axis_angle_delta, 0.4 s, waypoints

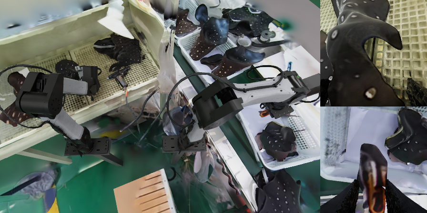R 93 -580 240, 12 -35 -93, -95 -31 -1, 35. L 344 301 94, 53 59 -61, 51 -79 -34, 93. Camera -174 -110 880, 42 -1 -91, -4 -100 0

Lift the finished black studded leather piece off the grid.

right position: -0.1 -1.6 0.1; rotation: -0.76 -0.02 -0.65 3.6; gripper: 0.0
left position: -0.4 -0.1 -0.9; rotation: -0.60 0.76 -0.26 2.4; gripper: 5.3
